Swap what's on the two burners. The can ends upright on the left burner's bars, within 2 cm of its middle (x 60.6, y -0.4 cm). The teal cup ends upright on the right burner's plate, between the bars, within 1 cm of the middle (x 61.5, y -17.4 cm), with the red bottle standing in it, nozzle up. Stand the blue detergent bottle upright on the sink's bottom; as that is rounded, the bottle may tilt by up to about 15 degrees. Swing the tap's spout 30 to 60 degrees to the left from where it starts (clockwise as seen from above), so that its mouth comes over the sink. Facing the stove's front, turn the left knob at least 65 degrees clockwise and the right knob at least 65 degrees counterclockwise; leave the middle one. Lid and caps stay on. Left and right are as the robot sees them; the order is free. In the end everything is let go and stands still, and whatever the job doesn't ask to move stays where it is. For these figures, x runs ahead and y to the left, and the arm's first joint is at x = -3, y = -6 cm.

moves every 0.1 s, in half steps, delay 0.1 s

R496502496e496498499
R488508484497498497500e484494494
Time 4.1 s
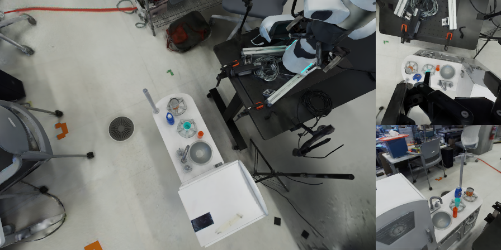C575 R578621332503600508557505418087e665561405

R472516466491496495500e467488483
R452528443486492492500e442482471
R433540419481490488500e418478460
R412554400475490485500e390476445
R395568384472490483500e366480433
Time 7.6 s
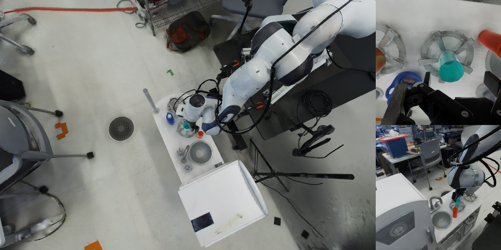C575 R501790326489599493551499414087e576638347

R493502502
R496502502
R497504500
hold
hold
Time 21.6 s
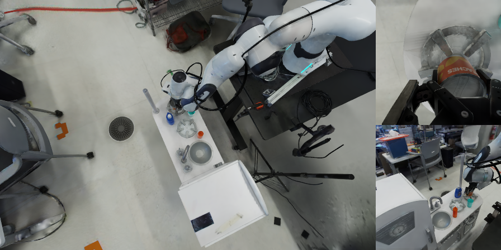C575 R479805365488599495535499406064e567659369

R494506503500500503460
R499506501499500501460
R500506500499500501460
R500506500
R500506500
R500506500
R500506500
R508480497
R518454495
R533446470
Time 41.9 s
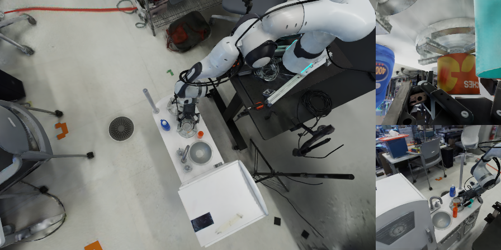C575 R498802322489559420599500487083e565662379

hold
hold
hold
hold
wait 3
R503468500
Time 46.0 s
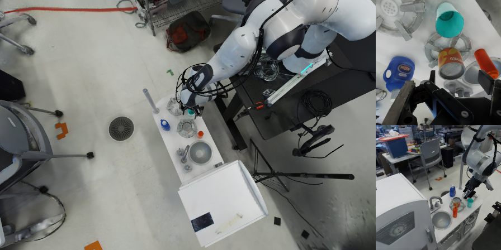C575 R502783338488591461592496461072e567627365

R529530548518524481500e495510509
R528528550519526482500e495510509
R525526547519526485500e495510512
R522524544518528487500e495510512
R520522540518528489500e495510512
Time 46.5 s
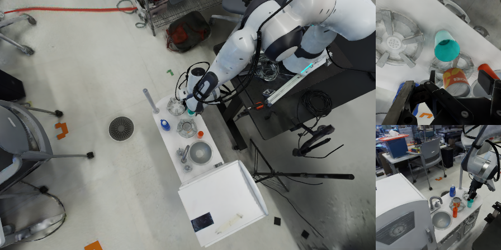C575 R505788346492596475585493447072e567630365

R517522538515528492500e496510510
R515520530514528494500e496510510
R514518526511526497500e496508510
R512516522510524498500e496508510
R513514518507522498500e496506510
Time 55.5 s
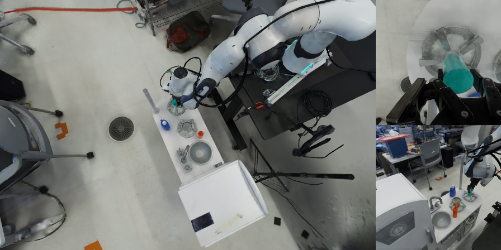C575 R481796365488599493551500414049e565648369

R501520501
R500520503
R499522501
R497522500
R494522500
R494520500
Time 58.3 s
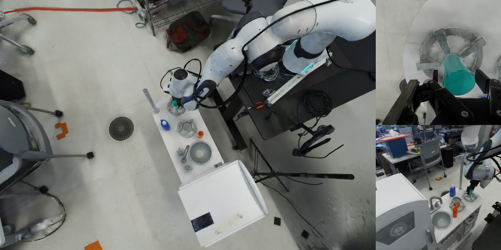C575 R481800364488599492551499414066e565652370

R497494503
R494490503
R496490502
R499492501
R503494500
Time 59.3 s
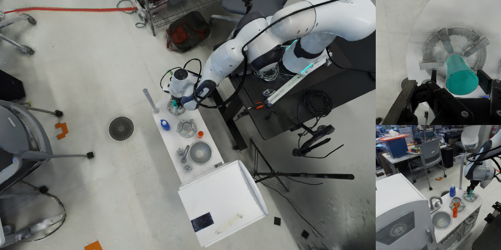C575 R480799366487599494551501414068e566651369

R562402456498504493500
R578416433498506493500
R585432423500508494500
R587446423500508494500
R574462443501508496500
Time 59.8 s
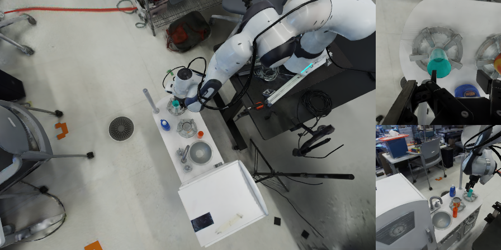C575 R487786357488599494549501413068e567635363

R567468448501508496494
R564470448501508496494
R564468442501510496500
R553470451500508497500
R554470447501508499500
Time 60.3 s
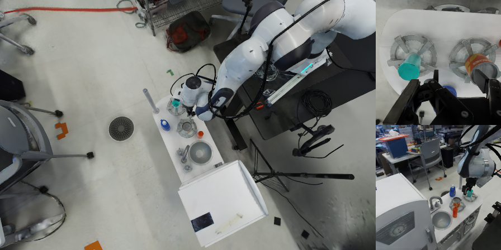C575 R499781344490599495546500411062e572627355

R556472445501508499500
R560472441501508499500
R550476451501508499500
R552476447501508499500
R551478444503510497500
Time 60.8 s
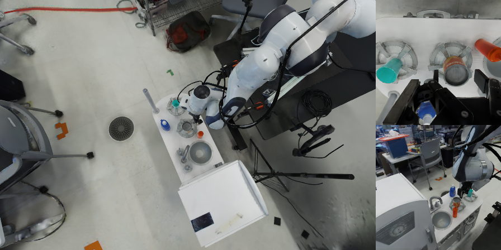C575 R508778332491600495543500410062e579623347

R555478437503510497500
R549482447501508499500
R550490446501508496500
R545496451501508496500
R538500456501510496500
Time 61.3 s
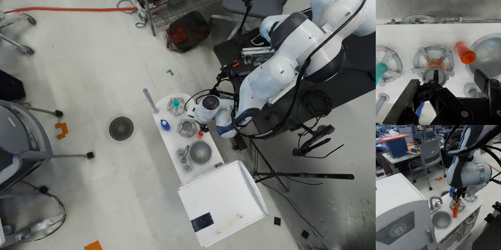C575 R516775320491600497540501408062e586620339

R534502460500508494500
R523514472500506494500
R512522484500506494500
R504530493500504494500
R498534496500504494500
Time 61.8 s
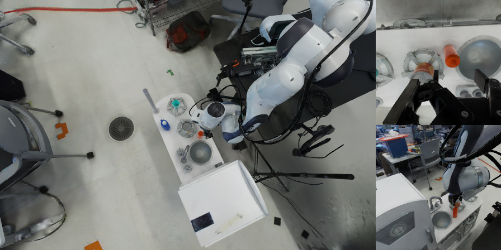C575 R521776314492600498537501407062e590621335

R494534492
R494532489
R494530489
R494530489
R495526490
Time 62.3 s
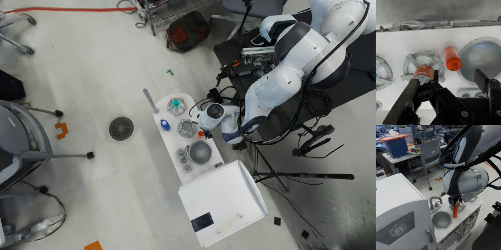C575 R521779314492600498537501407062e590624335

R495522490
R495520490
R495518490
R497516492
R497514492
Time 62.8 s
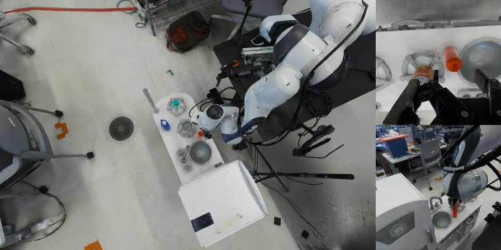C575 R521781314492600498537501407062e589625334

R498514493
R498514493
R497512494
R497510497
R497506497
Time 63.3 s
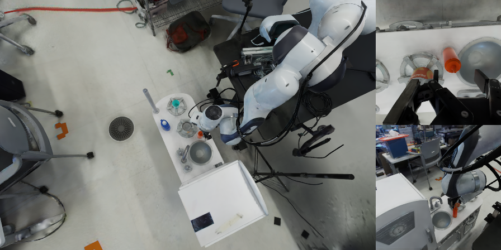C575 R521782313494600498536500407062e589627334

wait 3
R501496501
R501496501
R501496501
R501496501
R501496501
R501496501
R501496501
R501524501
R501550501
R500574500
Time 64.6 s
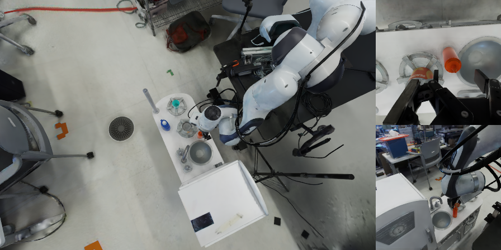C575 R521783313494600498536500407062e589629334

R497592497
R493580493
R490562491
R490540488
R489524485
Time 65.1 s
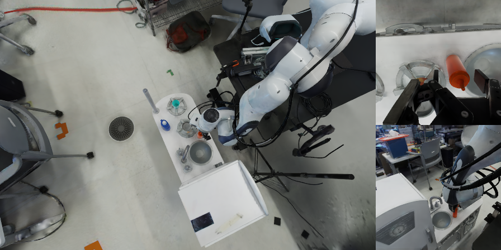C575 R522794315495600499536501407062e588637334

R491516486
R492514488
R495514490497502503460
R497514492497502503460
R498514493499502501460
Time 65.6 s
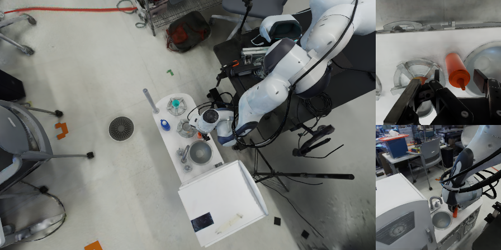C575 R521795314495600499537501407055e588639334

R498514493499502501460
R498512493499502501460
R500510497499502501466
R500510497499502501467
R501510499500502503467
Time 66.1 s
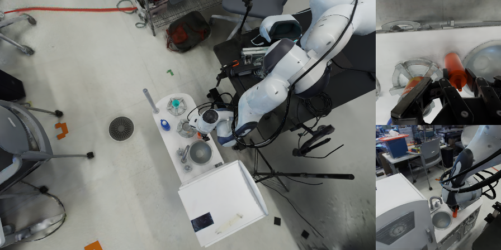C575 R520796313495600498536500407033e587640335

R501510499500500503467
R501510499
R501510499
R503510500
R503510500
R510478507
R516446515
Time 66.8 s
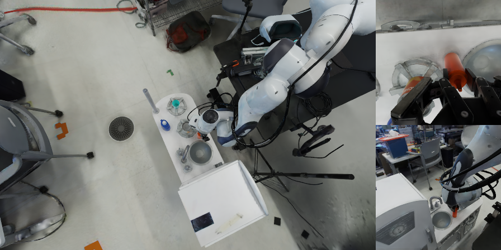C575 R520796313494600498536500407033e587639335

R514416540
R511388567
R499384584
R492392591
R488404592
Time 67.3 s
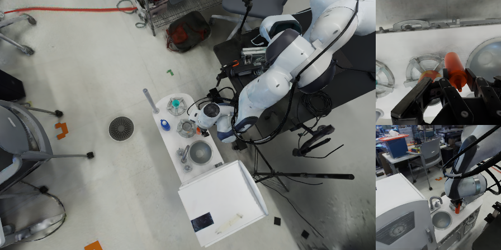C575 R518786320492600498535501406033e586631337

R482420590
R481430583
R478436577
R472442575500496494490
R466444575500496494490
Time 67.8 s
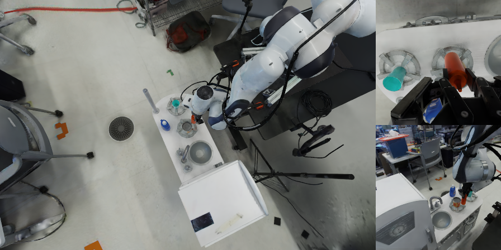C575 R509776335491600498533501406033e580621345

R463444575500494494490
R456448574501494496490
R452452570503494494490
R448456566503494494490
R442462563501492496490
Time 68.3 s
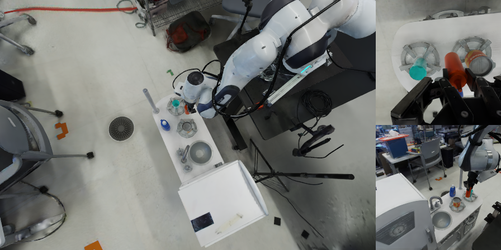C575 R499770349491600498533501405033e576618353

R439466563501492496490
R437472562501492496490
R458480546501494496490
R460494537501494496490
R465506533504494496490
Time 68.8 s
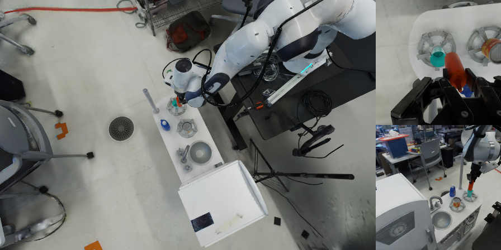C575 R487766360492600497533499406033e572618359

R464512530504492496490
R473510524504492496490
R481516515503494497490
R489518509503494497490
R493520505503494497490
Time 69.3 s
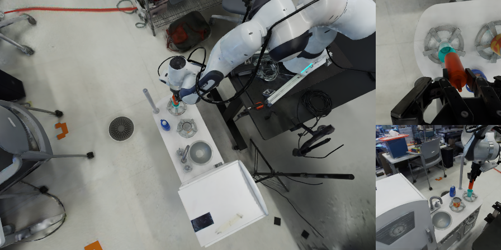C575 R482768363492600496533499406033e569623362

R496520502503494497490
R496516502503494497490
R496512502503494497490
R496510502503494497490
R499508501
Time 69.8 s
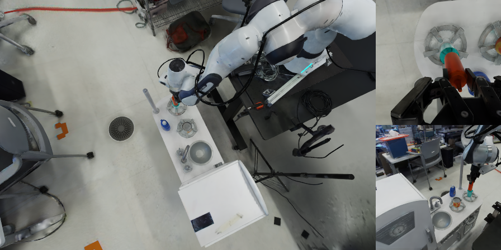C575 R481773364492600497534500406033e569627362

R500504503
hold
R500496503
R500496503
R501494501
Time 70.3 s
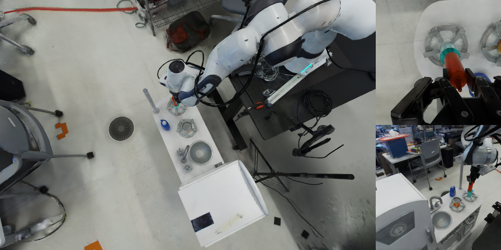C575 R481774364492600497535500406033e568629362

R501496501
R503496503
R503496503
R503496503
R503496503
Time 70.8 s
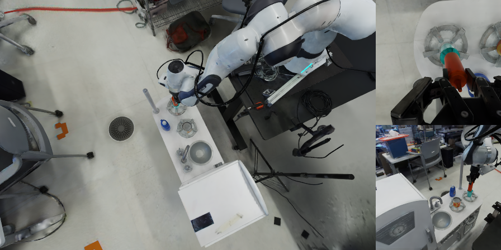C575 R481774364493600497536500407033e568629362

R501496501
R501496501
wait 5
R500516500
R497534500
R497552500
R494566500
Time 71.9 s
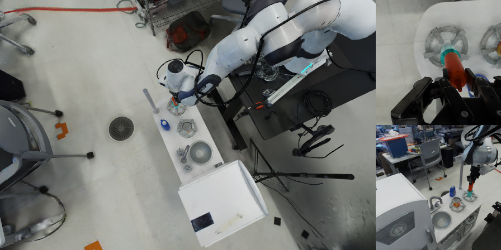C575 R481775364494600498536500407033e568630362

R494568500
R492564500
R487554499
R486546498
R486540498
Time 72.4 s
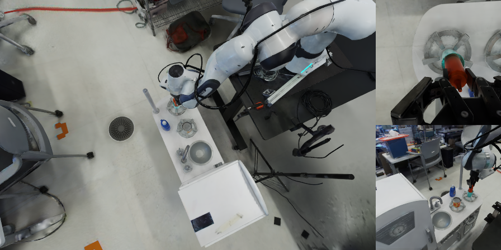C575 R482783364495600499537501407033e568637362

R487538496
R489534498497504503490
R490532496
R490530496
R491526498
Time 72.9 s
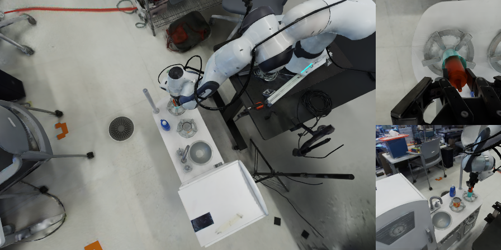C575 R482787364495600499537501407033e567641362

R491522498
R493520496
R494520497
R494520497
R494520497
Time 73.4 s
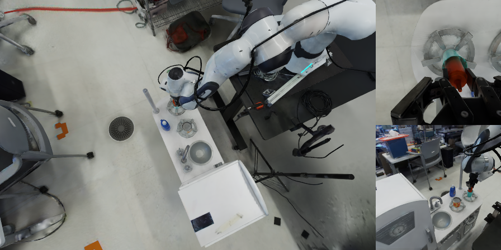C575 R481788364495600499536501407033e567642363

R494518497
R494518497
R494516497
R496516499
R496512499
R496506496
R496502496
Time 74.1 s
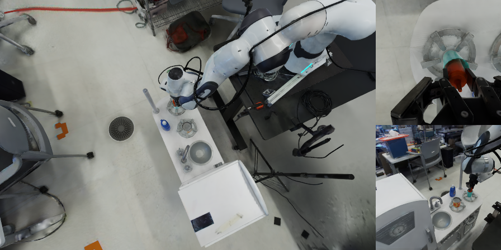C575 R481790365495600498535500406033e567644364

R497500494
R498500496
R498500496
hold
hold
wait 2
